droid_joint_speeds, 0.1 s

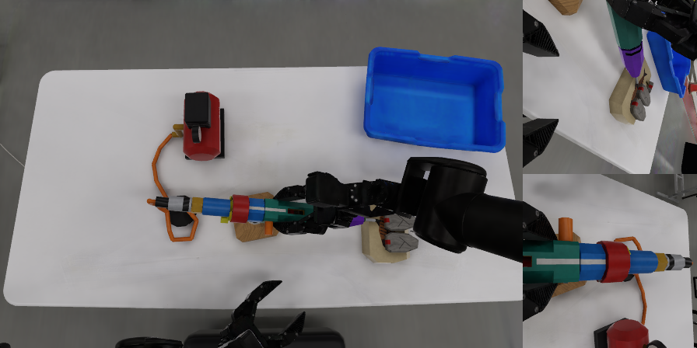R joints 83 -145 -38 -90 -69 -13 22, 428 -32 98, 3 72 -69, 100 -5 -1, 46. L joints 143 131 79 -122 42 6 34, 253 -53 62, 52 -69 -50, -79 -61 0, 71. Camera 302 -1 849, 27 1 -96, 0 -100 -1

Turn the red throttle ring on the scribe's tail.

[0.00, 0.04, 0.02, 0.00, 0.03, -0.02, 0.01, 0.66, 0.00, 0.00, 0.00, 0.00, 0.00, 0.00, 0.00, 0.31]
